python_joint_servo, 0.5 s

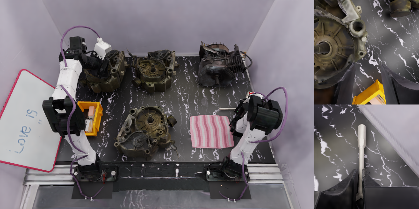R joints -20 112 21 76 9 4, 368 -469 20, 84 -48 -25, -50 -87 -1, 8. L joints 5 108 104 -54 28 37, 453 288 200, 52 -42 -74, -63 -77 0, 40. Camera -183 18 949, 51 0 -86, 0 -100 0
right.servo_j([-0.346, 1.961, 0.365, 1.320, 0.160, 0.073])
right.gripper.move(0.008)
left.servo_j([0.090, 1.880, 1.824, -0.950, 0.484, 0.651])
left.gripper.move(0.040)

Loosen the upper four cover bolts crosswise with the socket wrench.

right.servo_j([-0.348, 1.955, 0.364, 1.303, 0.160, 0.071])
right.gripper.move(0.024)
